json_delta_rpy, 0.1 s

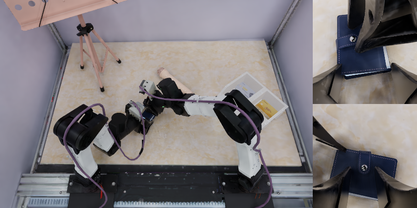R 338 85 46, 31 77 -57, 93 -38 -1, 39. L 295 103 21, 73 -61 -32, -64 -77 1, 76. Camera -158 15 962, 48 3 -87, 1 -100 -3

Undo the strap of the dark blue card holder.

{"right": {"position": {"x": -0.1, "y": 0.4, "z": -2.0}, "grip": 0.42}, "left": {"position": {"x": 0.4, "y": -0.2, "z": 0.0}, "grip": 0.68}}
